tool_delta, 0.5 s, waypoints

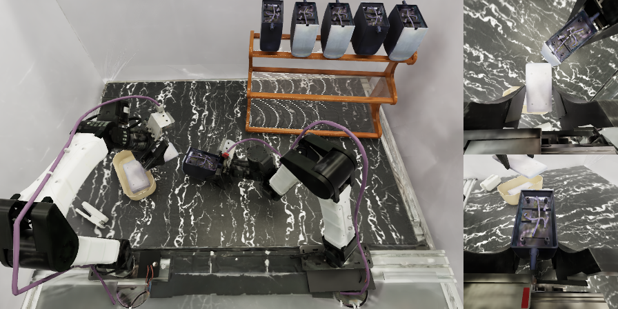R -88 799 420, -94 18 28, 29 2 96, 61. L -243 705 429, 50 78 37, 56 3 -83, 59. Camera 849, -2 86 51, 100 2 0

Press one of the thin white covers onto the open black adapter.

R497501500498498501480 L559538532450507558480
